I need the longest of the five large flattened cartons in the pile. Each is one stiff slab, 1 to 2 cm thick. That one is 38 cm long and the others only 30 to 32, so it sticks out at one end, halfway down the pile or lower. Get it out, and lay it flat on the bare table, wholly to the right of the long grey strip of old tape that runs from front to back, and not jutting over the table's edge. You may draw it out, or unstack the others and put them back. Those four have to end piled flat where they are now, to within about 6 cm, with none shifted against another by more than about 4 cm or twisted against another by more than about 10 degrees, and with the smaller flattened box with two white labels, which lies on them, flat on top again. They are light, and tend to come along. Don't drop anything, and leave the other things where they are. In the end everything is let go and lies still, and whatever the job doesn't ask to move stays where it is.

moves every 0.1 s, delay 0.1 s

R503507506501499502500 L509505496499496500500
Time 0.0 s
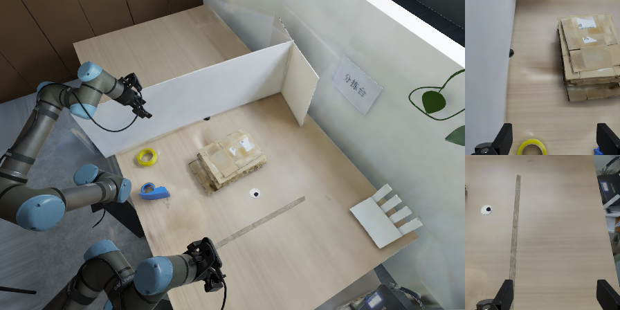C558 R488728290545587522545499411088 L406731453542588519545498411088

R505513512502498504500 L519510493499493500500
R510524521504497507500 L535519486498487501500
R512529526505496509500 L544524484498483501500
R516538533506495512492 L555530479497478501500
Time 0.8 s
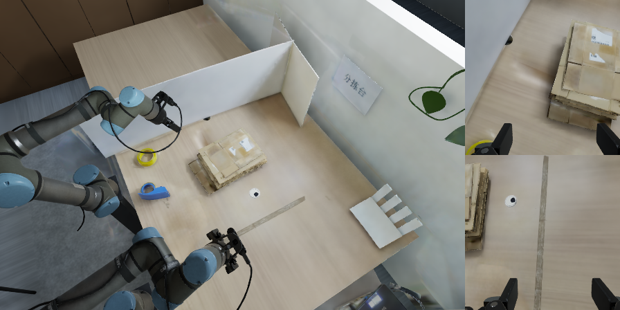C558 R497748309522590536551521417077 L436747441530591529577495436088

R519545540508494514500 L563533476497476501500
R520545540508494514492 L563533476497476501500
R520544541508494513500 L563533476496476501500
R520544541507494513492 L562533475496476501500
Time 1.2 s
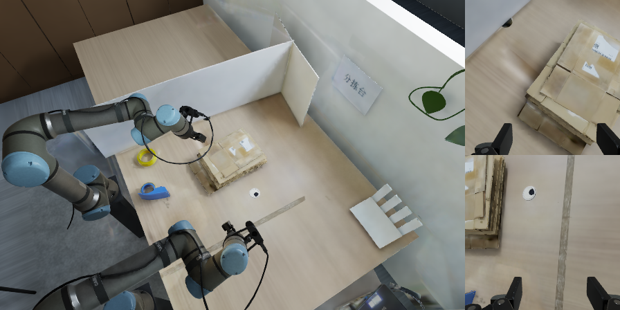C558 R504765324503589546553538424069 L459759432519593533593494463088

R519544541507494514500 L562533475496476502500
R519544540507494514492 L562533476497475502500
R519545540508494514500 L562534476497475502500
R520545540508495514492 L563534475497476501500
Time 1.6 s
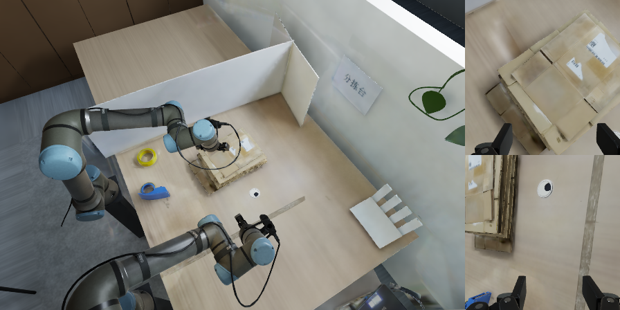C558 R511782339484583554550554432061 L482771423506594533600495495088

R520545540507495514500 L563534475496476501500
R518544541507494513493 L561538476496475501500
R515544542507494513500 L559541477496474502500
R510544544508494513493 L551551481496474502500
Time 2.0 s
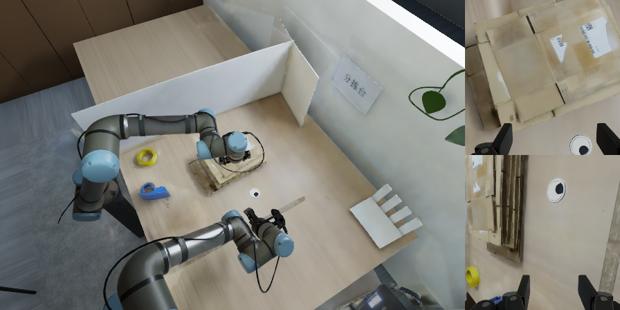C558 R518798353466573560544568442054 L505784414495596528596497527088

R507544545507494514500 L546557485496474502500
R500542547508494515491 L531567494499484502500
R495540548508493515495 L523571499502494502500
R489533543508494514492 L508568506503500502500
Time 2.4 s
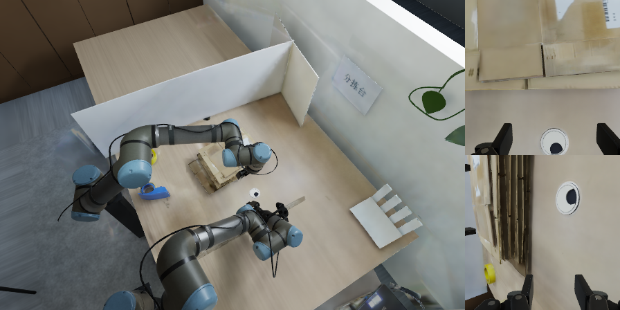C558 R520813370450559563534581452045 L520805410486596523586500551088

R487527538507494512500 L502563508503500502500
R487519528505496510495 L496548508
R488515523504497507500 L496538507
R493508511502499504500 L497519504
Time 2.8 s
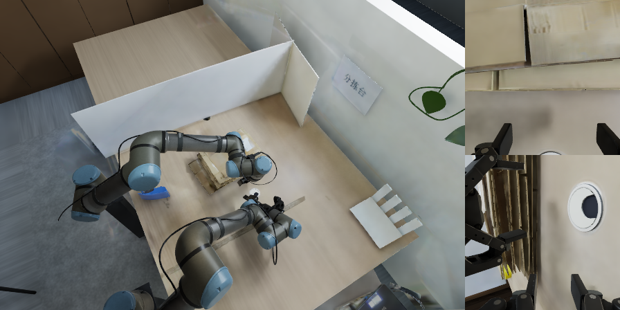C558 R516823383438545564525589461039 L521826412484595526586500551088

R497504505 L499509502
hold
hold
hold
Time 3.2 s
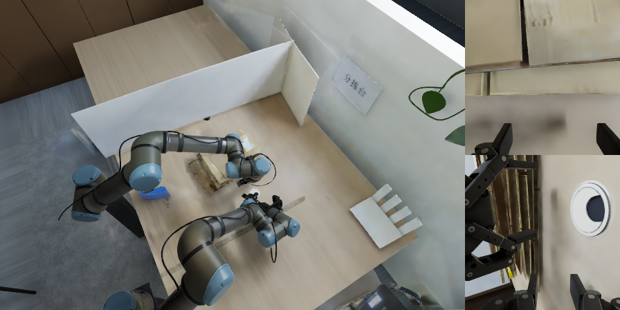C558 R515824385436543564523590463038 L521830413484595526586500551088

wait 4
R499500502 L497503506
R497500504 L493506511
R496500507 L491506513
R494500507500501499500 L493501511
R494500508 L493499511
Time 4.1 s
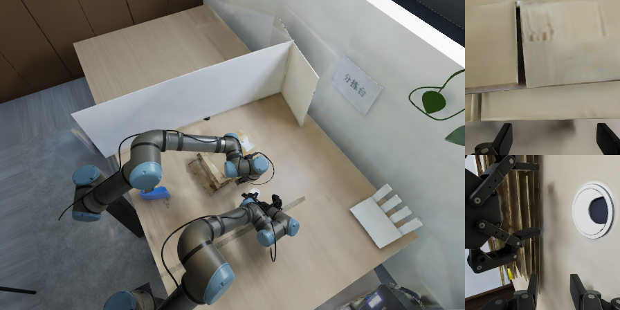C558 R514824387437543565523590463038 L518832416484595526586501551088

R493500508 L492498513
R494498511500501499500 L489497517
R493499511 L487497521
R492498512501502499500 L486498523
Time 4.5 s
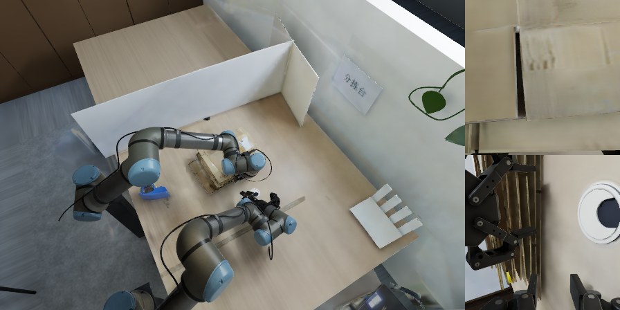C558 R512825390438543565523590462038 L515832421484595526586501551088

R492497512 L486498523
R491497513501502499500 L486498523
R491498514 L485498524
R491499514500502499500 L487498521
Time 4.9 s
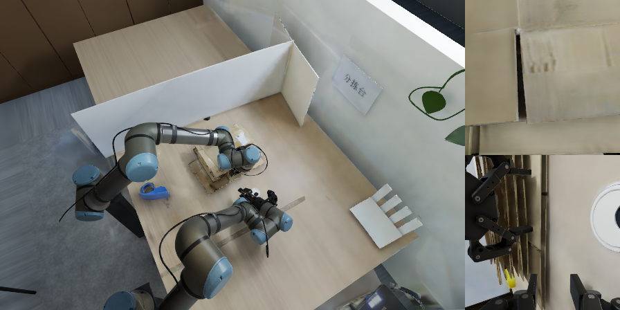C558 R510824394440543567523590463038 L510832430484595526586501551088

R491498514 L489498518
R491500513500502500500 L501498506499500499500
R491500512 L511498497497500498500
R493501511501502500500 L526498486493499495500
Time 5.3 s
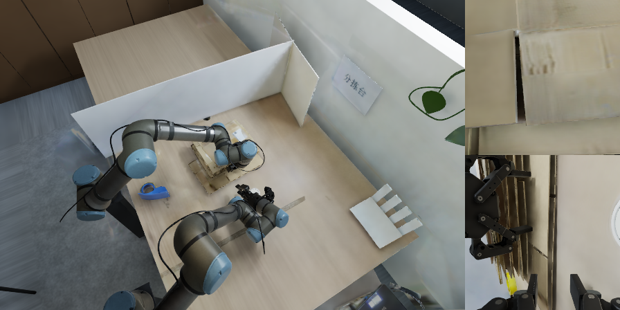C558 R507824399442544569523590462038 L508832435484595525586500551088

R493501510 L533500482491499494500
R493501509 L540500479490499494500
R493500508500501499500 L541500478490499494500
R494500507 L535501480491499494500
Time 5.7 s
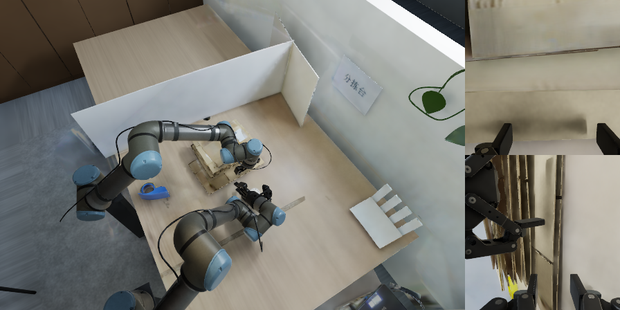C558 R505824403443543570523590463038 L520831429491599515585500552088

R495501506 L529503483492499495500
R496501506 L516509490494500497500
R497501505 L508514495496500498500
R498500503 L501511499
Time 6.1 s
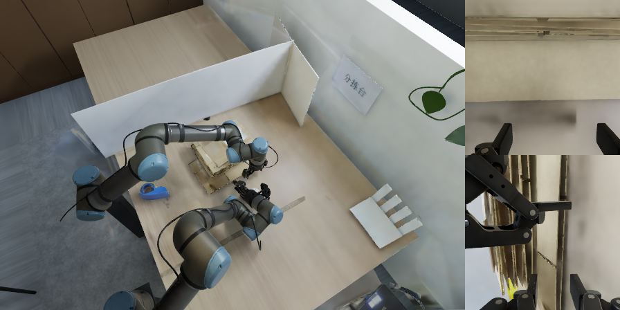C558 R503824405444543570523590463038 L530833423497600505585500553088

R499500501 L500506500
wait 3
R499500502 L499503501
R498501502 L498506503
R498501503 L496507506
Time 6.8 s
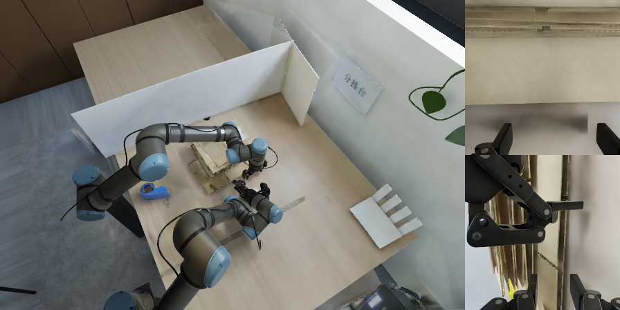C558 R503824405444544570523590463038 L530836424497600504585500553088

R498501503 L495506508
R497501504 L494503508
R497501504 L495500508
R497502505 L496498506
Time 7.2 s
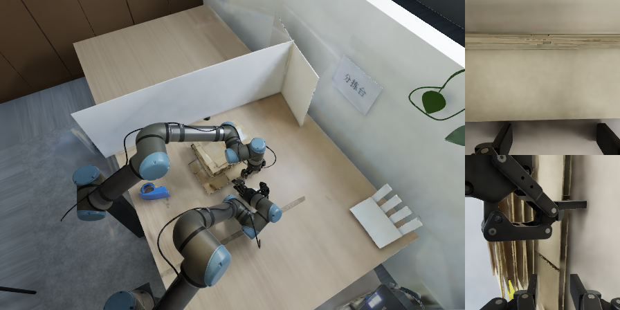C558 R502824407444544570523590463038 L528838426497600504585501553088

R497502505 L497497505
R497502506 L498495504
R497501506 L498492504
R496502506 L498490504
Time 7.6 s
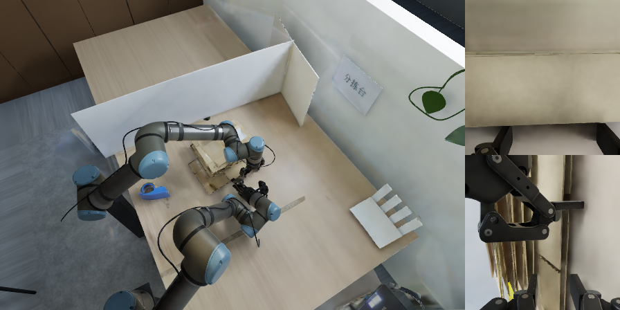C558 R501825409444544570523590463038 L527838428497600504585500553088

R496502507 L498488504
R495502508 L498487503499500499500
R495501508 L498486503
R493500510 L499487503498500499500
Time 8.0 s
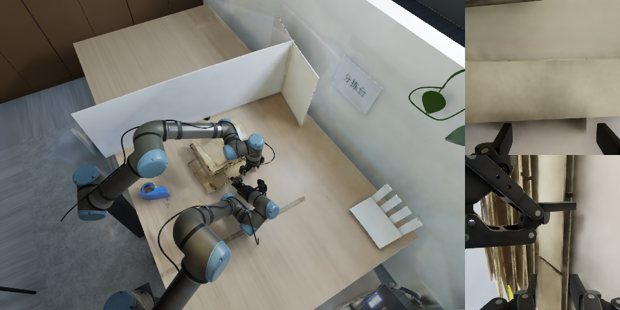C558 R499825411444544570523590463038 L526834429497600504585500553088

R493500511 L499489503
R491500514 L500491502
R490500516 L500493501500500498500
R490501516 L500495501
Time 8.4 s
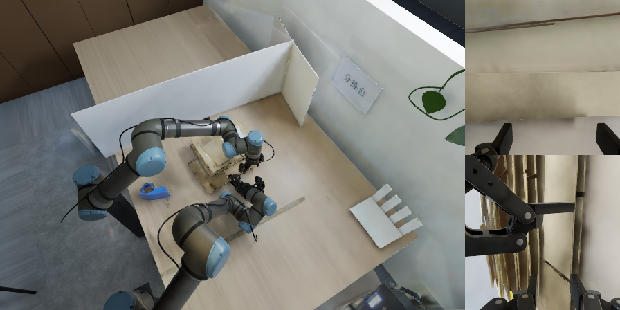C558 R497825415444544570523590463038 L525831430498600502585501553088

R490501515 L499496501
R493502512 L500497501
R494502510 L500498501
R497504505500501500475 L500498501
